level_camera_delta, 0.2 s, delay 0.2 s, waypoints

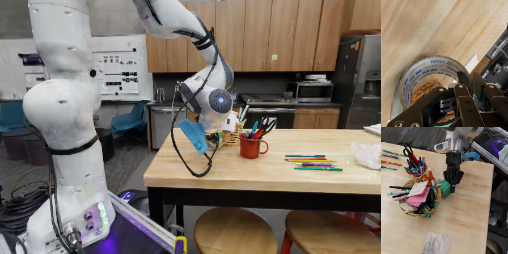R 55 258 814, -8 55 83, -57 -71 41, 17. Camera 323, 0 26 96, 100 1 0

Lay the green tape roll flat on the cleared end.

R502501499499501501483
